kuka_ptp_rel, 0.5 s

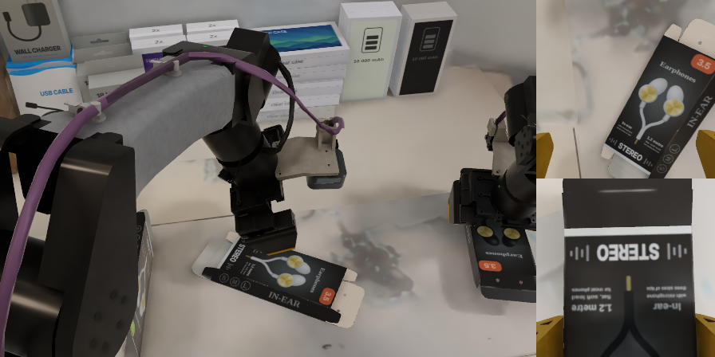R joints -19 84 47 -29 3 2, 302 -343 68, 37 -18 -91, -38 -92 3, 71. L joints -33 114 96 -56 16 66, 348 -51 123, 7 -38 -92, -98 17 -14, 92. Camera -77 76 620, 68 -18 -71, -25 -97 0

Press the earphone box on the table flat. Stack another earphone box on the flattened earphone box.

R: PTP_REL {A1 5.56, A2 -1.82, A3 2.63, A4 7.54, A5 -13.80, A6 20.35}
R: GRIP(69.5)
L: PTP_REL {A1 5.76, A2 -9.07, A3 -10.06, A4 16.10, A5 12.27, A6 -40.43}
L: GRIP(93.0)
